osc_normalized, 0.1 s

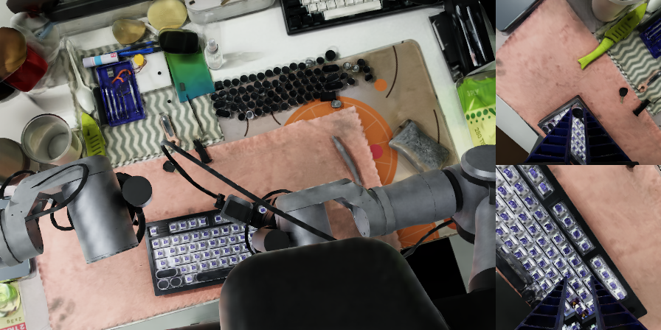R 201 -26 38, 13 21 -97, 83 -55 0, 33. L 265 226 145, 11 16 -98, 83 -56 0, 17. Camera 147 22 1113, 16 -3 -99, -18 -98 0

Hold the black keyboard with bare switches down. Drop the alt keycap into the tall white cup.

[0.000, 0.000, 0.000, 0.000, 0.000, 0.000, 0.37, 0.070, 0.048, -0.002, 0.022, -0.008, -0.010, 1.00]
